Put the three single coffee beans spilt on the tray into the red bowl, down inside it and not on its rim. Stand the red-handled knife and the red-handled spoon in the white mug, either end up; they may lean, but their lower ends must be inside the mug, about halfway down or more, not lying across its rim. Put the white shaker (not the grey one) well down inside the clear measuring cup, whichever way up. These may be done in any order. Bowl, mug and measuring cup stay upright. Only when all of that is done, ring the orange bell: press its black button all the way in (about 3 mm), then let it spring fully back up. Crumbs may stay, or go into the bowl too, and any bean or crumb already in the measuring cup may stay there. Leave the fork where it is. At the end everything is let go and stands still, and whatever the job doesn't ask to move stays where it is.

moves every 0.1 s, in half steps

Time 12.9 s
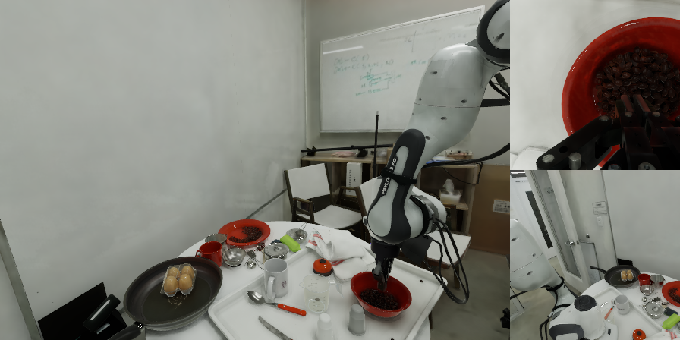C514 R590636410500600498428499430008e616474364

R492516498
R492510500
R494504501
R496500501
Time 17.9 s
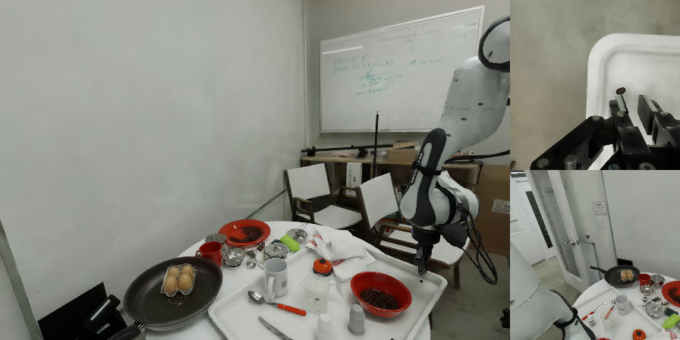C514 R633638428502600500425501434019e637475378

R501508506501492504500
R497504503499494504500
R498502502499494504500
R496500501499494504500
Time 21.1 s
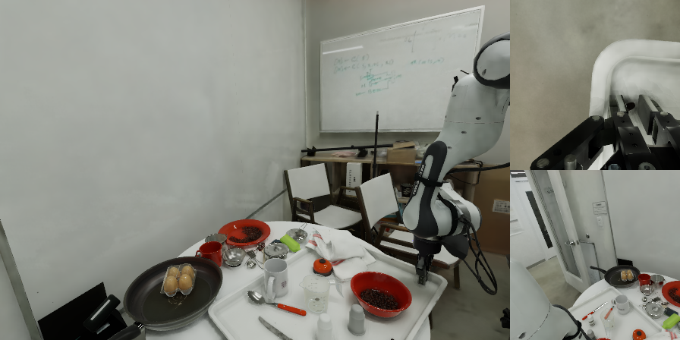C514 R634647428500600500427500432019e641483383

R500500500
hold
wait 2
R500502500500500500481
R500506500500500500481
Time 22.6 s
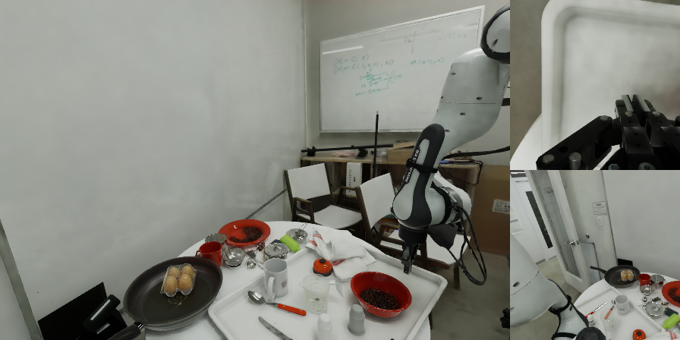C514 R616633425498600502429500429008e633472374

R413418428493508494493
R427438433493510494493
R456456449493510494493
R455480451495510497493
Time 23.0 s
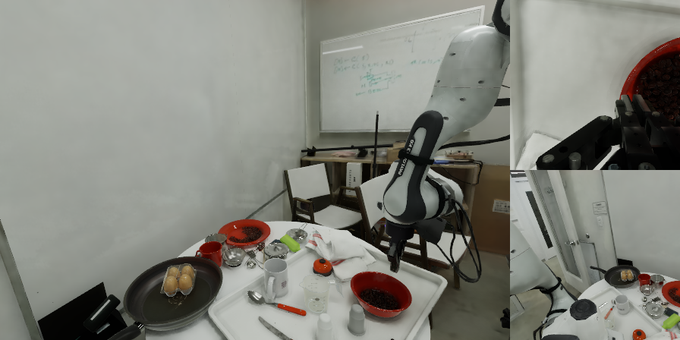C514 R602626418499600502429500429008e625466366

R451498452495508497493
R443510451495508497493
R452510457495508497493
R463528465495508497493
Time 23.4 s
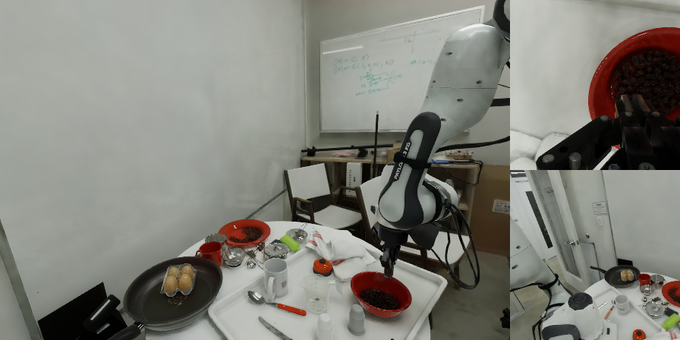C514 R595627412499600501429500429008e621466363

R475538476497510497493
R483546484497510497493
R484546488498510498493
R483540492500508498493
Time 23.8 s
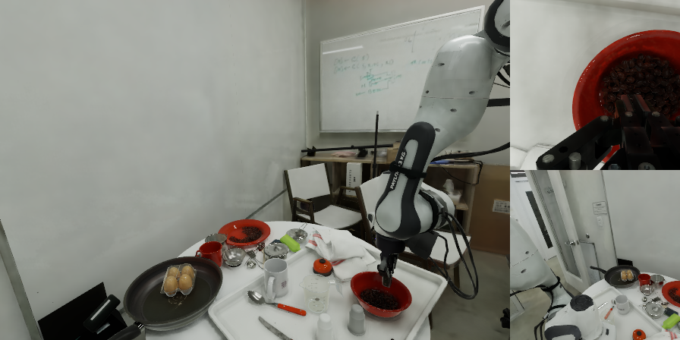C514 R593632410500600499429500430008e618470364

R483534494500508500493
R483526494500508500493
R485522495500508500493
R488516497502508500493
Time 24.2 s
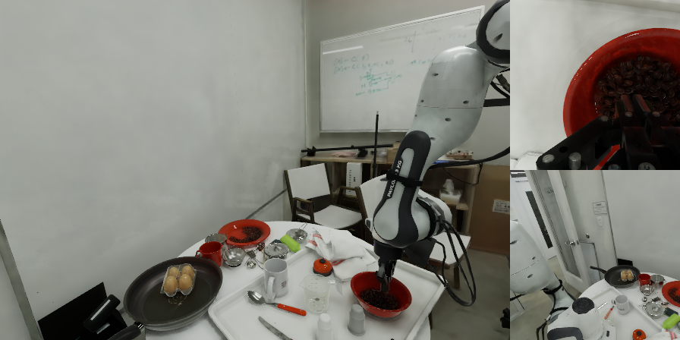C514 R592636409500600499429499429008e617474365

R490510498502508500493
R492504498500508500493
R493500496500508500493
R494498499500508500493
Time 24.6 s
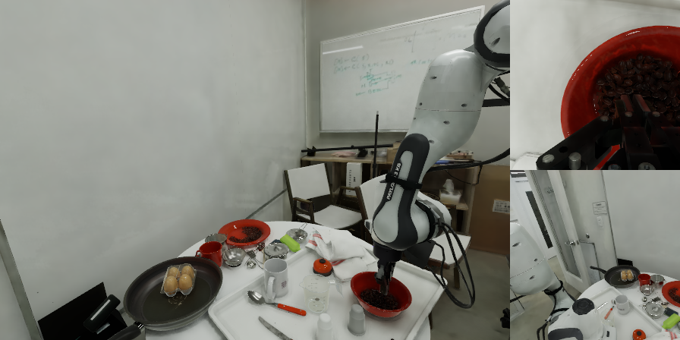C514 R591637409500600499429499430008e616475366

R495504497500508500493
R495510497500508498493
R497514495
R497512497
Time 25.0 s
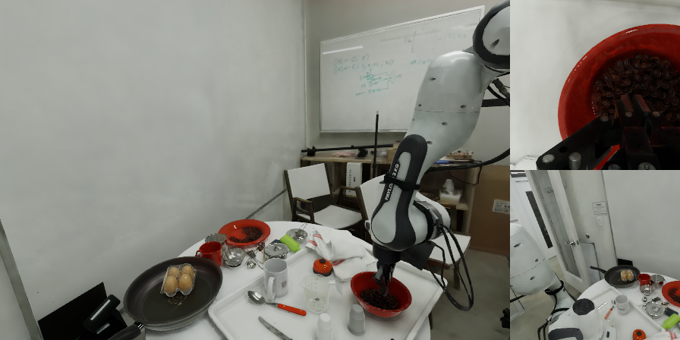C514 R591638409500600499427499432007e616476366

R498508498
hold
hold
hold
hold
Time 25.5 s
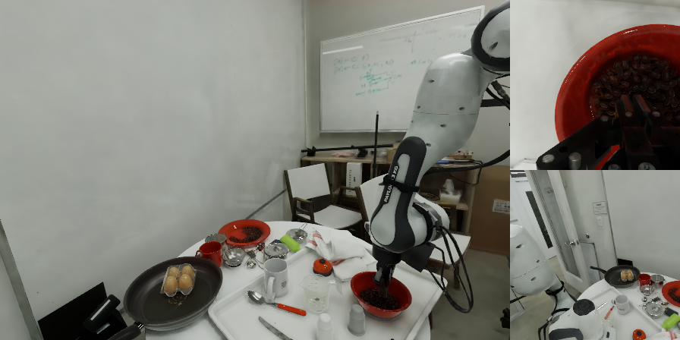C514 R590639408500600499427499432007e615476366

hold
hold
R503500503
hold
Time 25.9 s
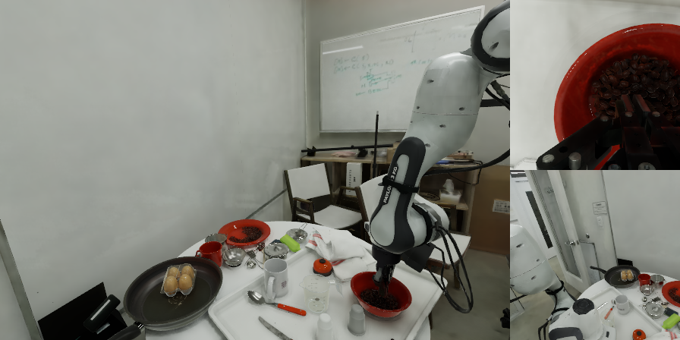C514 R590639408500600500426500432007e615476365

hold
hold
hold
hold
hold
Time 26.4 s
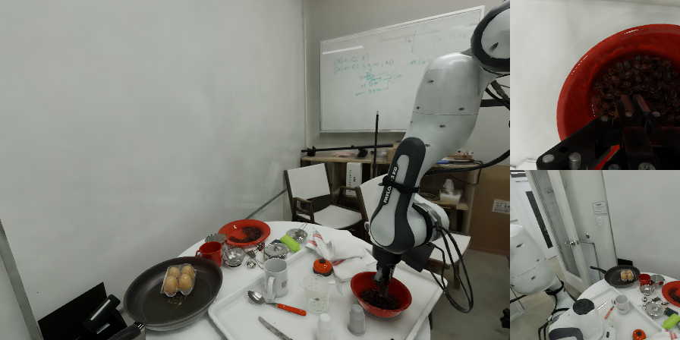C514 R591639409501600500426500432007e614476365

R498500500500498502515
R498500500500498502515
R498496500500498502514
R498494500500498500505
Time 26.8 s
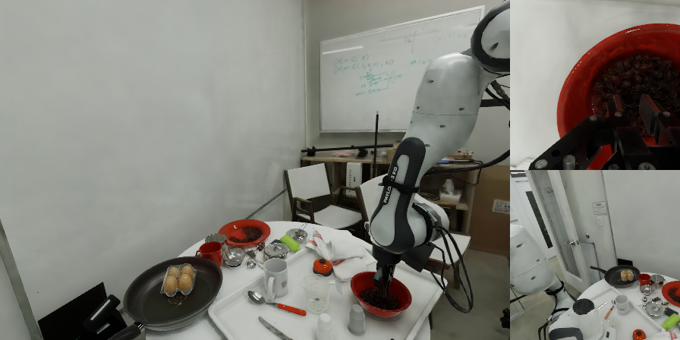C514 R591639409501600500426500432022e614476365

R498474489500514500500
R498452481500530500500
R493436466500542500500
R490422451498548500500
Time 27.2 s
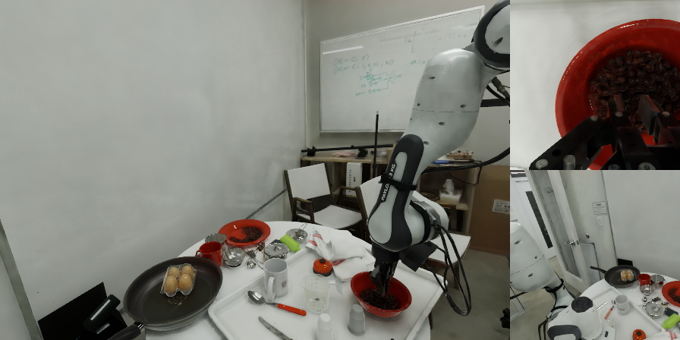C514 R589636408500600501417500444022e613474362

R490420434498552500500
R492422425496552499500
R494432417494552499500
R494438413494554499500
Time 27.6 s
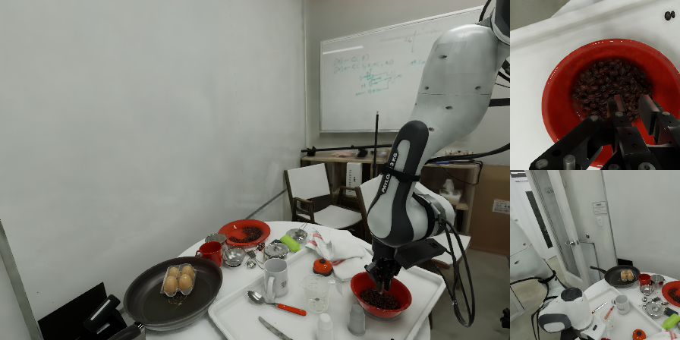C514 R586628400500600502406500467022e611467354

R495450409494554499500
R496458407494554499500
R496472407494554499500
R495484411496554499500
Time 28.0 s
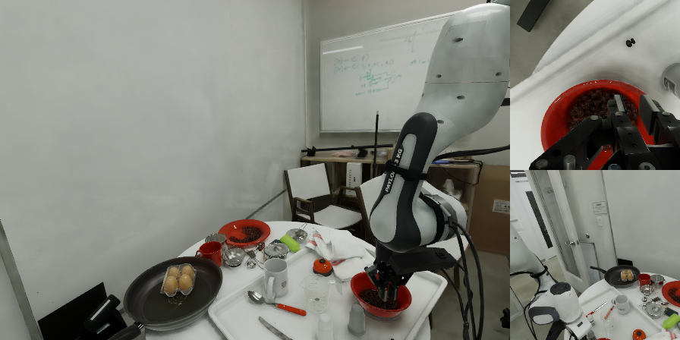C514 R583625389500600501400500494022e608463345

R497502420496554499500
R497518428498554500500
R499538447498552500500
R502550464500548500500
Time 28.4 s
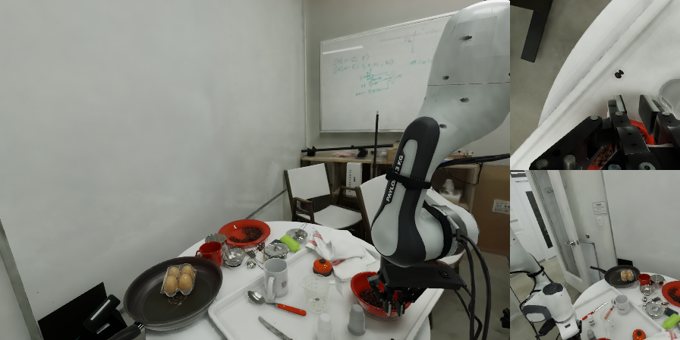C514 R582628379500600500402500521022e605464342

R504550480500538500500
R500548498500532500500
R498542510498528502500
R495534515497526503500
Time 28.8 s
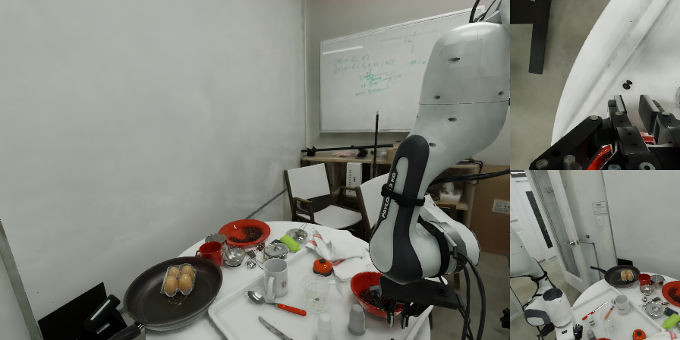C514 R583634378502600501407501536022e602470343

R495528515497522503500
R493524513497518503500
R494522509499516504500
R493516503500512502500
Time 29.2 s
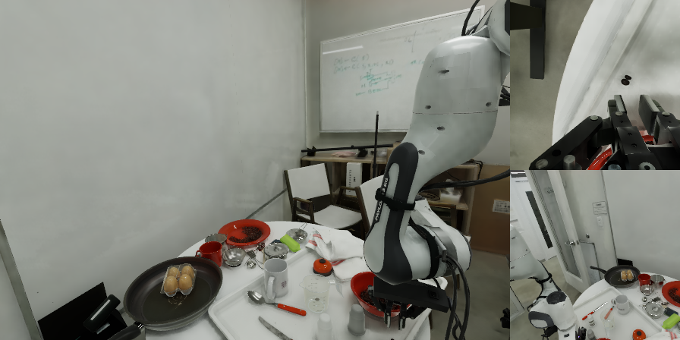C514 R583638380501600501410501543022e601473346

R494510499498508502500
R493504496
R495502497
R495506497
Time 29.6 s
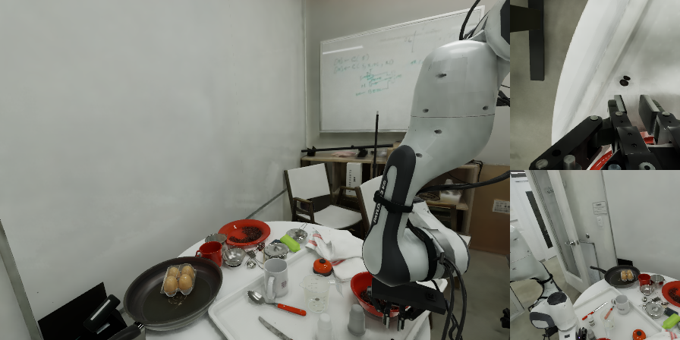C514 R582639381501600501411501545022e601474346

R497512495
R497514495
R497512495
R497508497
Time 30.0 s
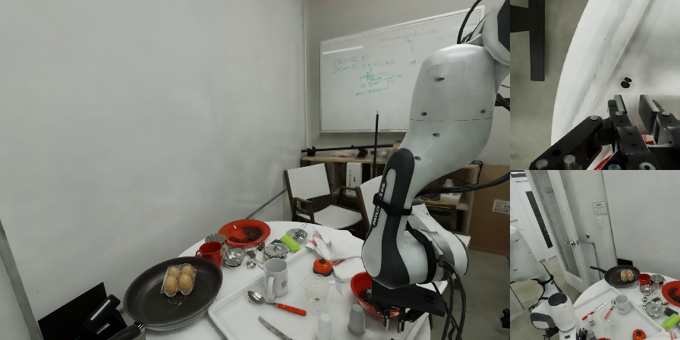C514 R583640380501600500411501545022e600475346

R495504497
R495502497
R497500497
hold
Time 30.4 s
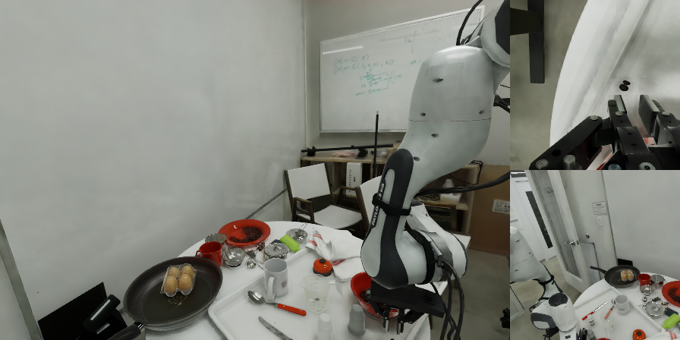C514 R582641380501600500411501546022e600476347

hold
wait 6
R498506500
R497516497
R497524497
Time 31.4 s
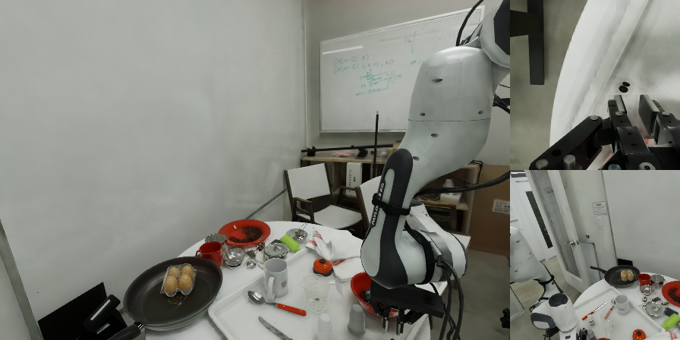C514 R582641380500600499411501546022e600476348

R498532498
R500528500
R502520502
R501512504
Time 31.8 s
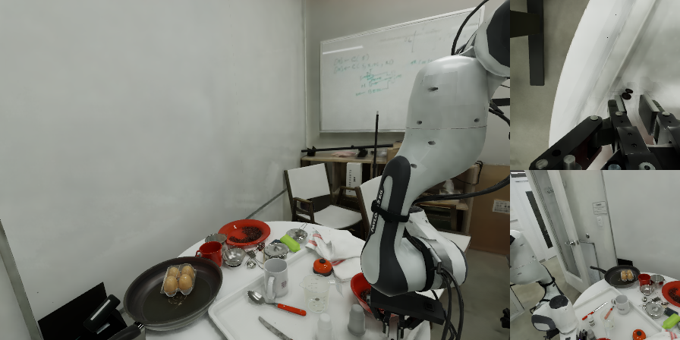C514 R582644379501600500411501546022e600479349

R499506506
R500508502
R500510500
R500514498
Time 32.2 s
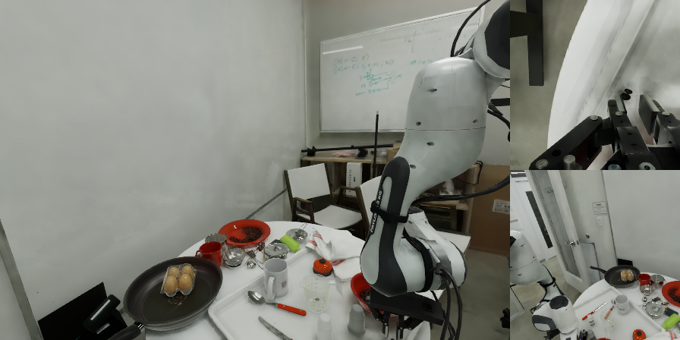C514 R581644379500600500411501546022e600479349

R501516496
R500516498
R500516498
R502514500
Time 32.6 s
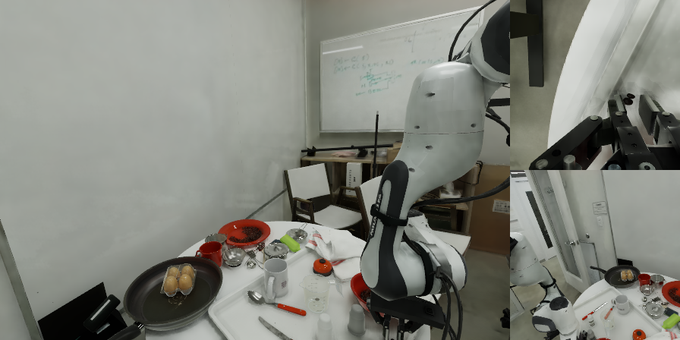C514 R582646378501600499411501546022e600481350

R502512502
R502508502500500502478
R500506502500500502478
R500504502500498500481
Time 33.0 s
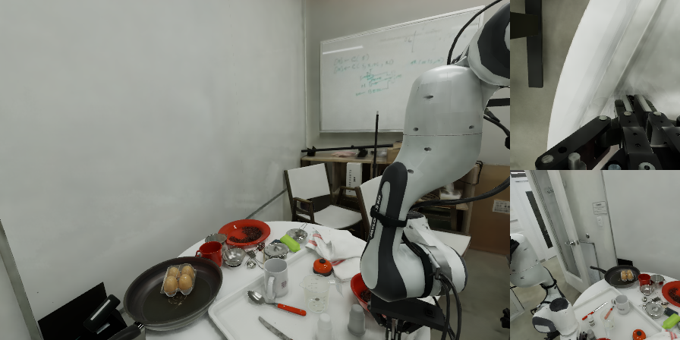C514 R582647378500600499411500547008e600482351

R502504502500498500491
R498474498500498500494
R496446491500498500494
R498404491500500500494
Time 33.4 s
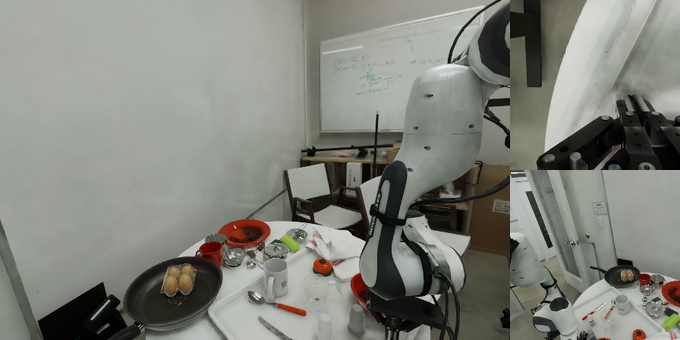C514 R581646379500600500411500546006e600481351

R501368488
R513346499
R521336509
R530376529494502499494
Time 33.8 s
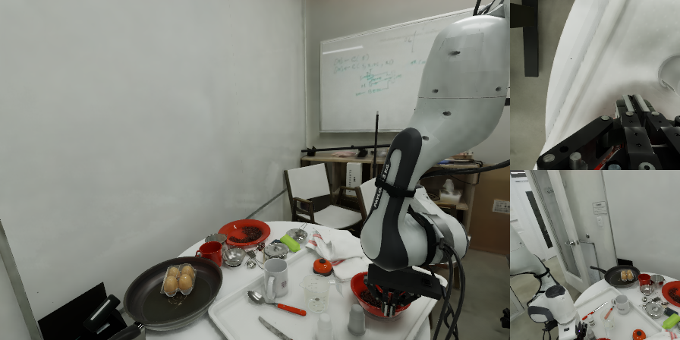C514 R580628384499600503411497545006e603467342

R537422547492502498494
R538464549493502496494
R535508555493502494494
R527536555493500496494
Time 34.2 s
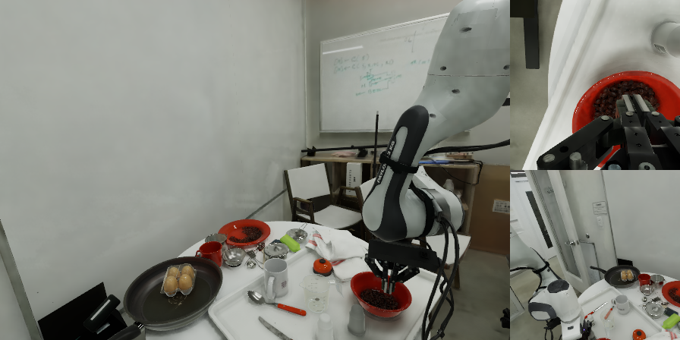C514 R584622393499600503411497546006e607462342

R516554557493500496494
R509548541493498496494
R505552532493498496494
R500550520494496499494
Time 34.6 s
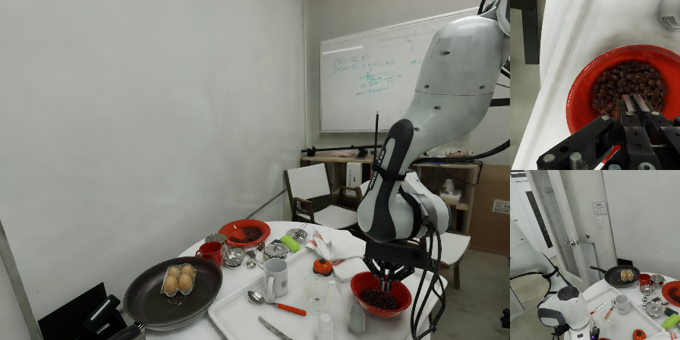C514 R587628401500600503412499547006e605468347

R499548516494496499494
R499542516494498499494
R500536518
R499530514
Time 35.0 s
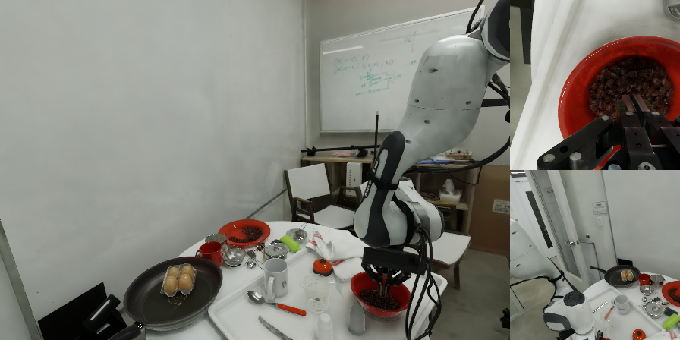C514 R587633403500600502412499547006e604473351

R498524510
R498522508
R497514503
R498510502
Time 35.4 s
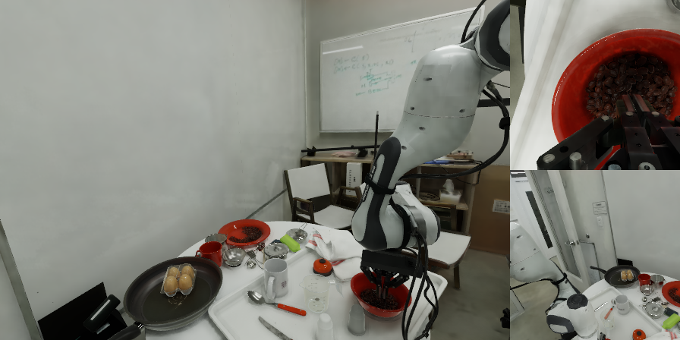C514 R587637405500600502412499547006e604476353

R498504500
hold
R499506496
R499512496
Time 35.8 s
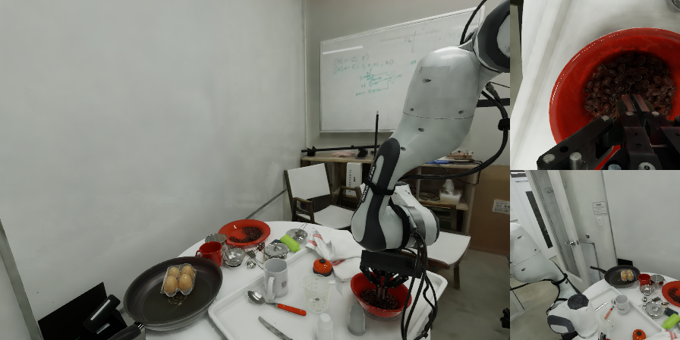C514 R587637405500600501412499547006e604477353

R501514496
R500512498
R500508498
hold
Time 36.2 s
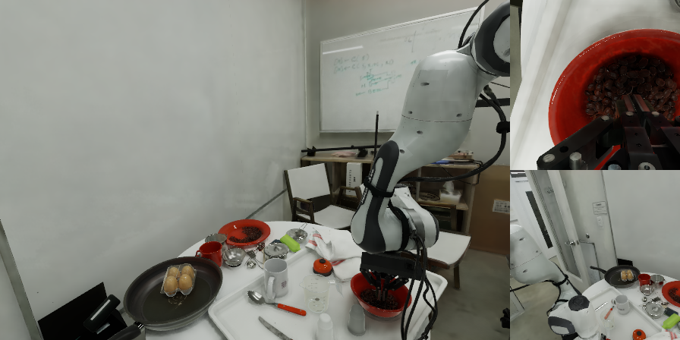C514 R587639405500600501412500547006e604478354

hold
hold
hold
hold
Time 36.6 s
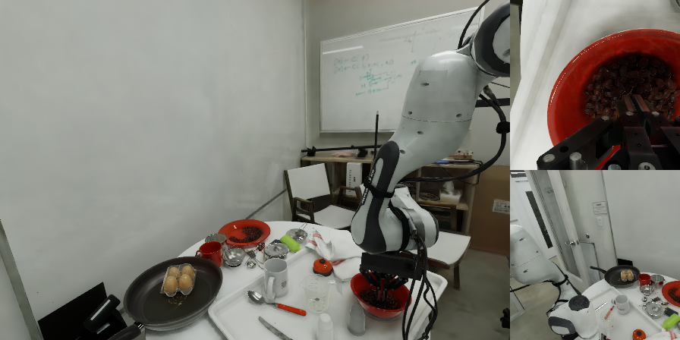C514 R587639405500600501411500546006e604478354

hold
hold
hold
hold
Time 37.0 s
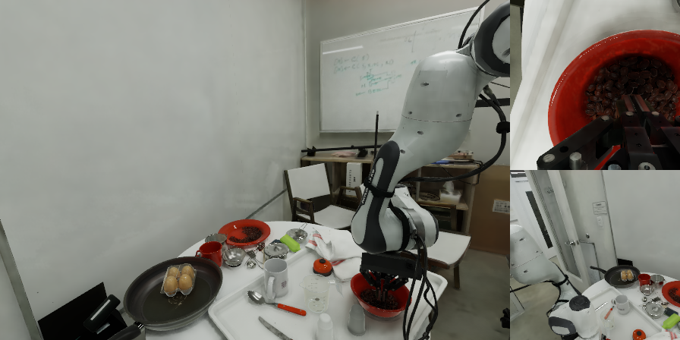C514 R587639405500600500411500546006e604478354

hold
hold
hold
R500498500500500500514
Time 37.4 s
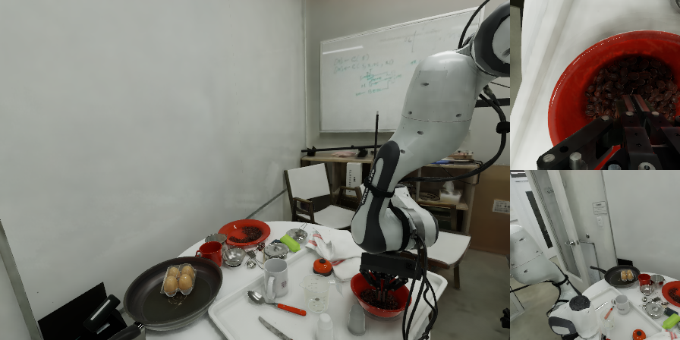C514 R587639405500600500411500546006e604478354

R500498500500500500512
R500496500500500500511
R500492500
R493466496500498500534
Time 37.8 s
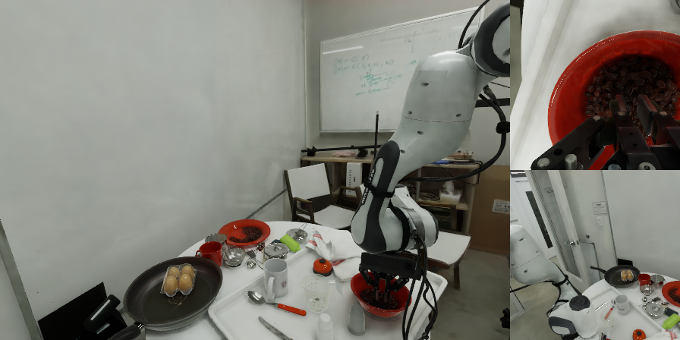C514 R587639405500600500411500546019e604477354

R483440492500498500534
R456414476500498500531
R433396459500498500522
R421408442500498500514
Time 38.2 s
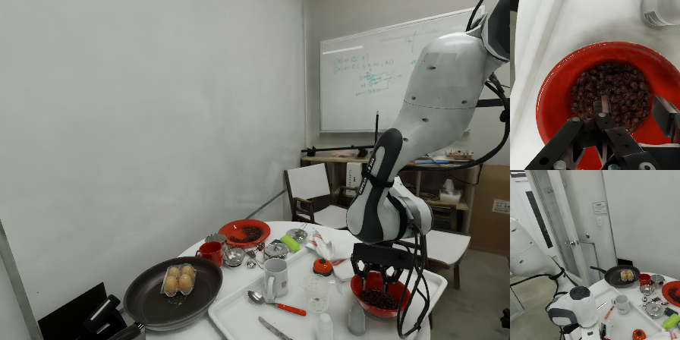C514 R579630404499600499411500546049e603472348

R418426435500498498505
R427446439
R434464447
R435474453
